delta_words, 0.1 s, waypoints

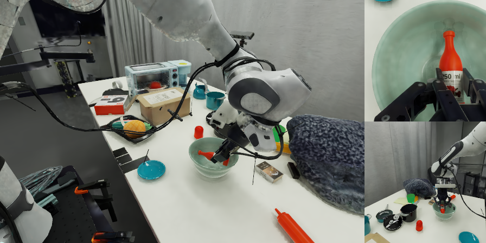R 118 411 463, -43 87 24, 48 -1 88, 29. Camera 470, 0 50 87, 100 0 0

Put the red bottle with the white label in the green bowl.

R down 9 near 4 ccw 2 tipleft 1 close 29
